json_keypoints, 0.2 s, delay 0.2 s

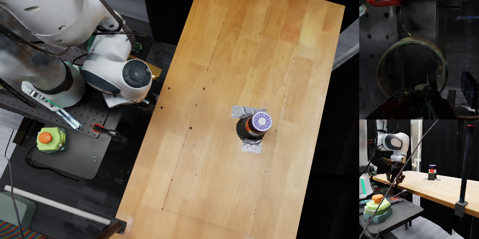R 217 45 23, -26 0 -97, 97 -1 -26, 33. Camera 492 -150 949, -8 20 -98, 93 37 0
{"arm": {"points": [248.1, 44.9, 138.5, 191.4, 45.7, 29.5, 242.6, 45.1, 15.7]}}

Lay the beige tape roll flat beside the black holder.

{"arm": {"points": [243.9, 48.5, 124.0, 189.0, 49.0, 14.5, 237.0, 48.5, 1.7]}}
